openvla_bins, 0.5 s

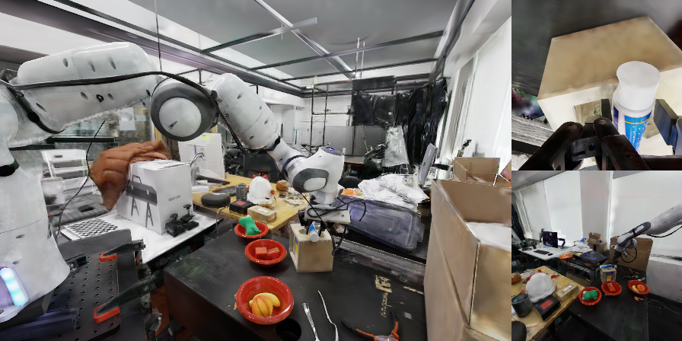R 222 237 788, -2 88 48, -99 -10 13, 42. Camera 558, 0 -98 -20

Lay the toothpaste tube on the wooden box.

128 128 128 128 128 128 146
